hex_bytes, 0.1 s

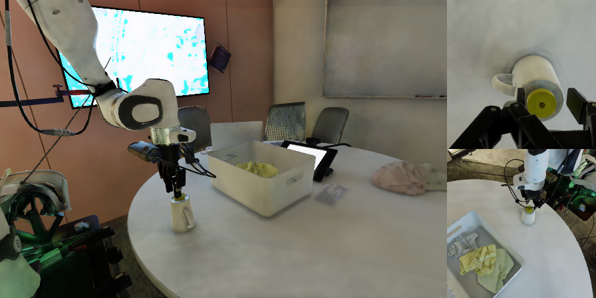R -183 338 637, -1 100 -2, -66 0 75, 52. Camera 473, -2 30 95, 100 6 0

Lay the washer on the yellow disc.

8B28E581C81B91E7C4A6D
